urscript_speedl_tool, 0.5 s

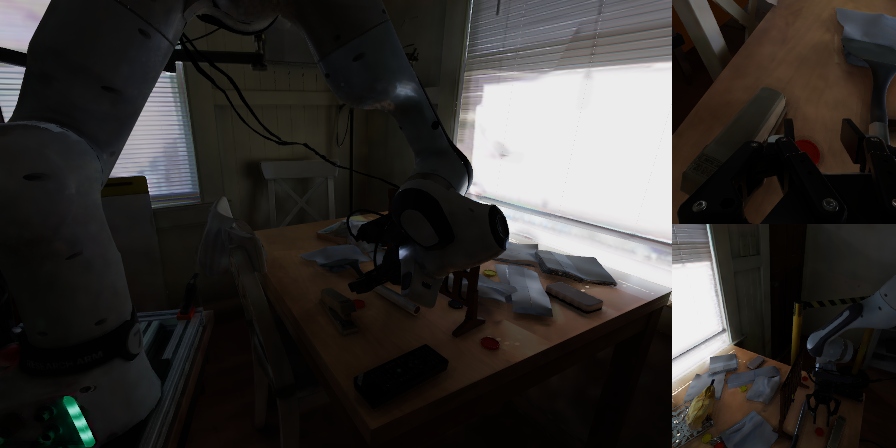R 53 361 686, -55 58 60, 70 -7 71, 45. Camera 422, 0 31 95, 100 0 0

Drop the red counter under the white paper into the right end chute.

speedl(in_tool([-0.001, 0.000, 0.000, 0.00, 0.00, 0.01]), a=5)
rq_move(122)
